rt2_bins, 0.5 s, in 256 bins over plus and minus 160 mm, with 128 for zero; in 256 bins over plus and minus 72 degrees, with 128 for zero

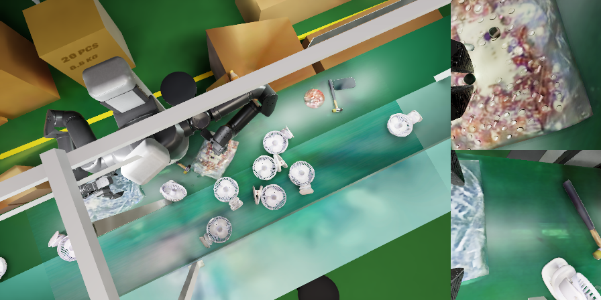R 55 -316 181, 0 35 -94, 100 0 0, 92. L 107 269 60, 1 2 -100, -39 92 1, 13. Camera 278 221 1441, -12 6 -99, 42 91 0

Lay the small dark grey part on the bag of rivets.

0 128 128 128 128 128 128 0 129 116 108 128 128 125 255
